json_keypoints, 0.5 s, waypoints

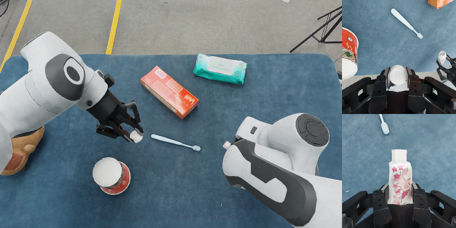R 398 -237 99, 7 12 -99, 84 -54 0, 33. L 431 100 203, -34 -54 -77, 46 -81 37, 27. Camera 216 -6 859, 39 0 -92, 2 -100 1
{"right": {"points": [389.5, -251.5, 218.0, 376.1, -222.5, 99.3, 420.9, -251.6, 99.2]}, "left": {"points": [471.4, 164.8, 294.9, 441.3, 80.7, 211.4, 419.8, 118.6, 194.2]}}

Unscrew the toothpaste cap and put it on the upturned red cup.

{"right": {"points": [355.8, -320.6, 155.4, 349.9, -312.6, 35.4, 364.2, -326.6, 35.4]}, "left": {"points": [361.0, 180.9, 304.8, 351.3, 159.8, 186.6, 349.9, 179.7, 184.9]}}
